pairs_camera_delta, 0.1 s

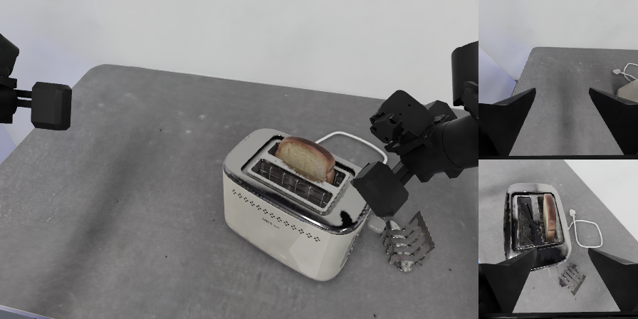R 205 9 541, -33 18 93, 72 -59 37, 85. L -316 -87 563, 12 -11 99, 99 12 -10, 86. Camera 630, 0 -69 -72

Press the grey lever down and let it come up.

R: position x=+12 y=+6 z=-3 rotation rx=+1.0 ry=+1.2 rz=+0.9 grip=-1 | L: position x=+0 y=+0 z=+0 rotation rx=+0.0 ry=+0.0 rz=+0.0
